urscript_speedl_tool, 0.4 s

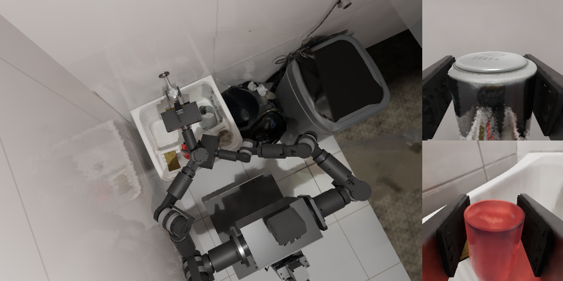R -130 1331 213, -95 25 21, 26 19 95, 32. L -166 1107 419, -34 -11 93, 94 0 35, 47. Camera 1394, 0 98 18, 100 0 0

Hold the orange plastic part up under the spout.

speedl(in_tool([0.000, 0.000, 0.000, 0.00, 0.00, 0.00]), a=5) # right
rq_move(212) # right
speedl(in_tool([0.000, 0.008, -0.001, -0.01, 0.00, 0.00]), a=5) # left
rq_move(146) # left
